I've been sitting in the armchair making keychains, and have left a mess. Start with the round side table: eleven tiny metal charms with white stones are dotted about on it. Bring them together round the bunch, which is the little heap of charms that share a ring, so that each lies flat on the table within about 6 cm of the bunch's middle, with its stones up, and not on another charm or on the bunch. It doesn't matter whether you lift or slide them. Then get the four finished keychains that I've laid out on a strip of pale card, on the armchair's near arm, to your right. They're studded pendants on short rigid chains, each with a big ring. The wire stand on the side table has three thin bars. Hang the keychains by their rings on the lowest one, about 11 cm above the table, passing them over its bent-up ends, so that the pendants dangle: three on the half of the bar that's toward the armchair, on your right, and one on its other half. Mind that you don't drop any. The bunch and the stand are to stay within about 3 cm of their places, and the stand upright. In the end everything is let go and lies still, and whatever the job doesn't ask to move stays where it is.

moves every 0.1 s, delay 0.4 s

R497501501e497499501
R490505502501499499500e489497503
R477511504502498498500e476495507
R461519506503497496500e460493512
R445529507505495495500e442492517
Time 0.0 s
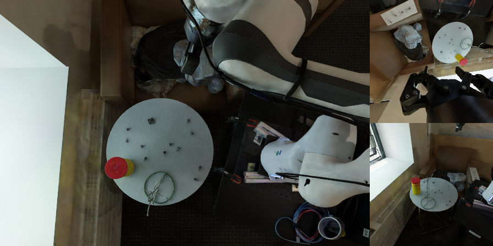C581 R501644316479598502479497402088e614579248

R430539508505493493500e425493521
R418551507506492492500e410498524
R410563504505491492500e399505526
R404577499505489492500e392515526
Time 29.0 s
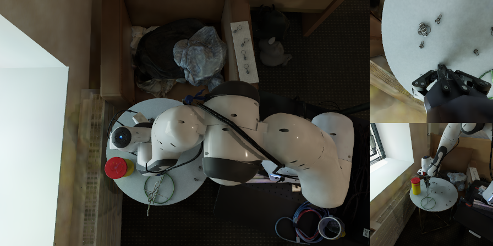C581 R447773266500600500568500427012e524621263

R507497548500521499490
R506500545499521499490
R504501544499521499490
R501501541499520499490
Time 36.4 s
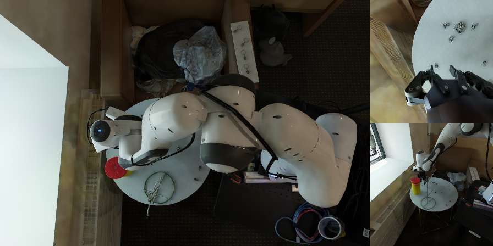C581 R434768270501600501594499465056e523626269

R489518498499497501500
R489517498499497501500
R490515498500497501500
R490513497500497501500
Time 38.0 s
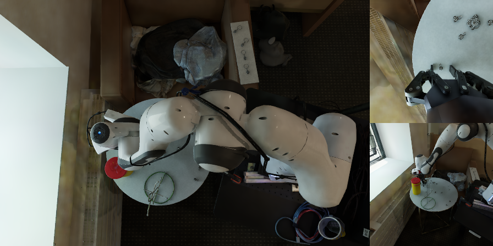C581 R431775270501600501595500469056e520634269

R503497499
R503497499
R503497499
R503497499
R504498499
R504498499
R503499499
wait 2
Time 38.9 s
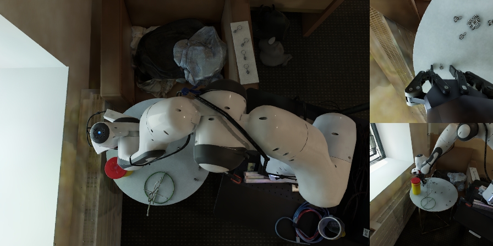C581 R430774270500600501595500468056e520633269

hold
hold
hold
R499501500499500500473
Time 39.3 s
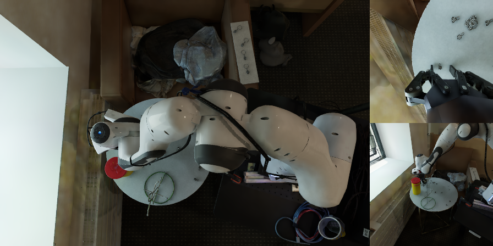C581 R431774270501600501595499468056e520633268

R499501500499500500473
R499501500500500500460
R499501500500500500471
R499501501500500500470
R499501501500500500482
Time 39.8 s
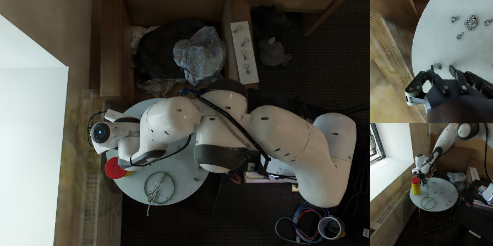C581 R431774270501600500595499468038e520632268

R500492502500501500488
R502482503500502500488
R512479512500507500488
R524478521500511500490
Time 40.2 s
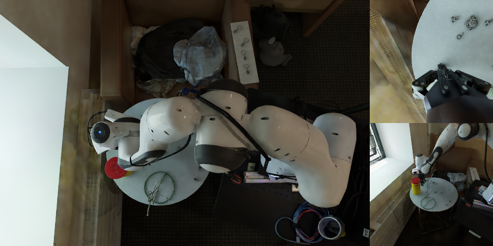C581 R431774270501600500595499468011e521632268

R536484529500514500490
R542489532500516500490
R544494532499517500490
R544495530499518500490
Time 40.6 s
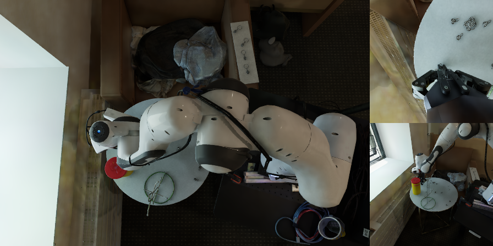C581 R432770272500600501594500466011e522629269

R542495529499518500490
R541495528499518500490
R540494527500517500490
R540494527500517500490
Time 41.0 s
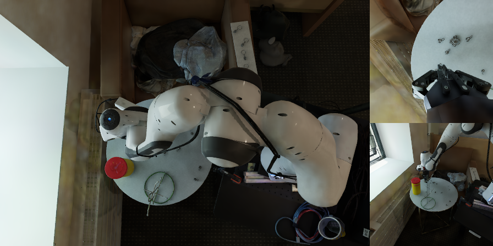C581 R443769283500600501588500453011e526623273

R529494517500513500490
R526494515499512500490
R523495512499512500490
R521496513499511500490
